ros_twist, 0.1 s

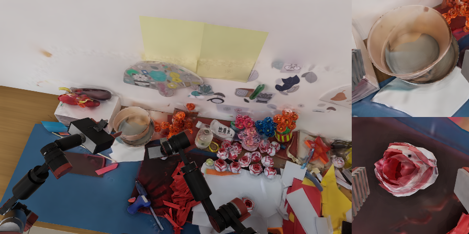R 453 37 106, 30 7 -95, 26 -97 1, 60. L 495 250 218, 60 -43 -67, -58 -82 1, 70. Camera 33 -25 1258, 46 2 -89, 8 -100 2

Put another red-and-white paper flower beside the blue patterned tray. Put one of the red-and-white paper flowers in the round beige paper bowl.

right_twist: {linear: {x: -0.037, y: -0.207, z: 0.102}, angular: {x: 0.04, y: -0.03, z: 0.37}}
right_gripper: {position: 0.061}
left_twist: {linear: {x: -0.015, y: -0.041, z: -0.006}, angular: {x: 0.06, y: 0.08, z: -0.02}}
left_gripper: {position: 0.070}
